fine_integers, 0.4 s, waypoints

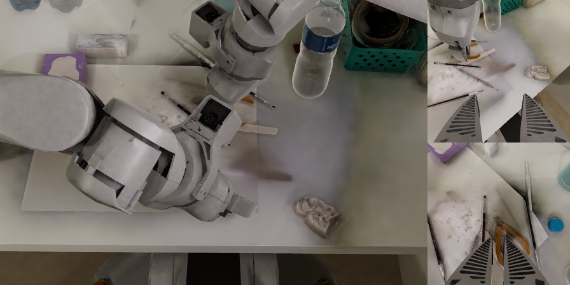R 579 -4 20, 18 19 -97, 70 -71 -1, 22. L 393 -10 80, 37 -27 -89, -59 -81 0, 93. Camera 12 -2 792, 55 1 -84, 1 -100 0
57869,-436,1953,-27877,-11443,-3629,2217,39323,-983,7994,27782,-9071,6649,9311

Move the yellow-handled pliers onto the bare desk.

57882,-363,1933,-27882,-11440,-3632,0,39335,-966,7998,27784,-9071,6652,9303
